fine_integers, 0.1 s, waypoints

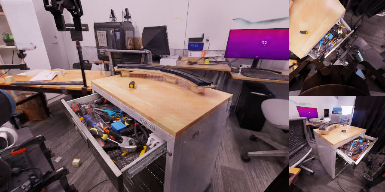R 329 -3 304, 2 0 -100, -69 -73 -1, 85. Camera 201 -495 295, 58 71 -41, 77 -64 -1
32863,-274,30362,-29127,11602,-268,8493

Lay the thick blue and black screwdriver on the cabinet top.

33072,179,28758,-29127,11602,-268,8493
